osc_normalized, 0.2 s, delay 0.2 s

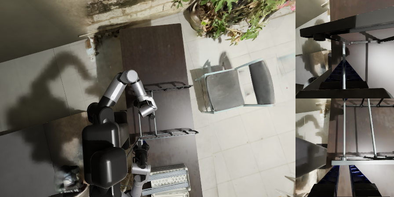R 193 -27 128, -1 54 -84, 100 1 0, 28. L 190 299 88, -29 34 -89, 95 0 -31, 8. Camera 277 219 1428, 0 6 -100, 100 -10 -1

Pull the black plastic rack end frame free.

[-0.005, 0.010, -0.020, 0.000, 0.000, 0.000, 0.48, 0.000, 0.000, 0.000, 0.000, 0.000, 0.000, 1.00]
